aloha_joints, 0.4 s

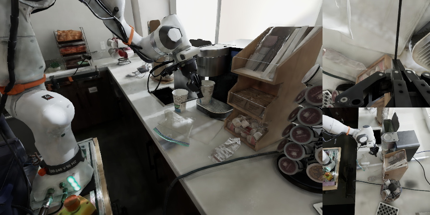R joints 35 4 -33 -126 -30 137 77, 587 -39 150, 20 -37 -91, 81 58 -6, 2. Camera 169 -551 464, 35 80 -49, 89 -44 -9
[0.609, 0.069, -0.569, -2.193, -0.522, 2.393, 1.336, 0.02]

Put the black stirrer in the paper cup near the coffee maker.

[0.760, 0.004, -0.335, -2.153, -1.133, 1.957, 2.021, 0.00]
